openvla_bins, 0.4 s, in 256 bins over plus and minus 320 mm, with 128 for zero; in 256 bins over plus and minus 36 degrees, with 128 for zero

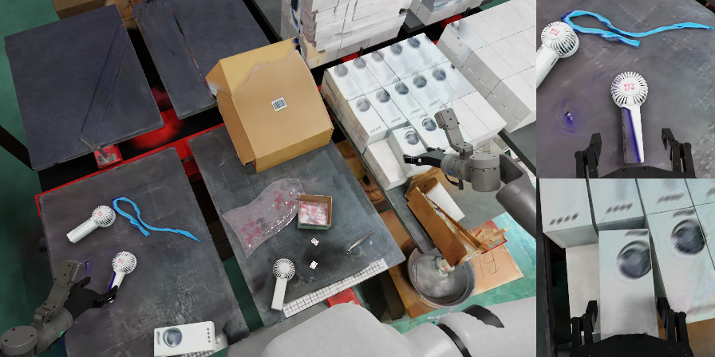R 440 -71 1053, -19 -23 96, 96 -26 12, 71. L -436 278 936, 18 -23 96, 96 26 -12, 72. Camera 1043, 0 -43 -90

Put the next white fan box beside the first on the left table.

127 127 130 128 128 128 255 128 128 128 128 128 128 255
